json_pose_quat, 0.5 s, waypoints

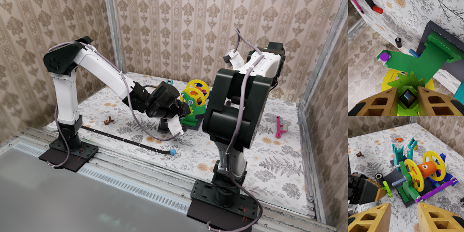R 266 -204 274, 42 79 -45, 89 -46 1, 27. L 249 -84 129, 79 -37 -48, -3 76 -65, 19. Camera -405 -304 598, 76 31 -58, 38 -92 0
{"right": {"position": [0.266, -0.204, 0.274], "rotation": [0.271, -0.726, -0.443, -0.451], "gripper": 0.027}, "left": {"position": [0.249, -0.084, 0.129], "rotation": [0.411, -0.168, 0.843, -0.304], "gripper": 0.019}}

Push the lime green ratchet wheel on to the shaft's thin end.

{"right": {"rotation": [0.271, -0.726, -0.444, -0.451], "gripper": 0.028}, "left": {"position": [0.254, -0.082, 0.133], "rotation": [0.410, -0.165, 0.842, -0.310], "gripper": 0.000}}
